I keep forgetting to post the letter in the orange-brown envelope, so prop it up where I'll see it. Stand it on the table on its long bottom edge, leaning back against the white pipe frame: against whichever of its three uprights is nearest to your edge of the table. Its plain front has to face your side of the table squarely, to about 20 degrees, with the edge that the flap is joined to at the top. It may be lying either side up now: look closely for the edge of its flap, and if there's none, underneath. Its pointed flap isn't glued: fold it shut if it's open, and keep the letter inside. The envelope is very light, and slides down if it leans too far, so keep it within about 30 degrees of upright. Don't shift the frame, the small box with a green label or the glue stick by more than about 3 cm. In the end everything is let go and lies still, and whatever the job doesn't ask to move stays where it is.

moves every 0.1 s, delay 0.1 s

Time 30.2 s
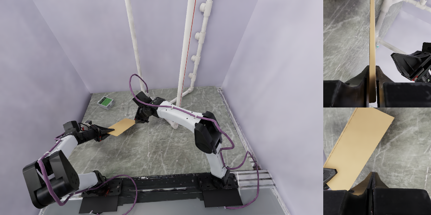C551 R458658355455580540586551495000 L423669345565544562511414549008

R494498504
R499507501
R501509500
R501509499
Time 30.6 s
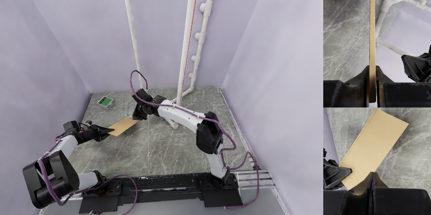C551 R456653356450575543582557496000 L423669345565544562511414549008

R501510499
R501509499
R501509499
R501509499
R501509499
R501509499
R502508499
R502506499
R502504499
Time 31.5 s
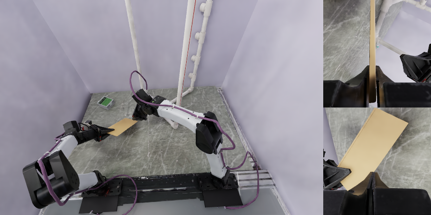C551 R455654356451576542583556496000 L423669345565544562511414549008

R502503499
R502503500
R501502500
hold
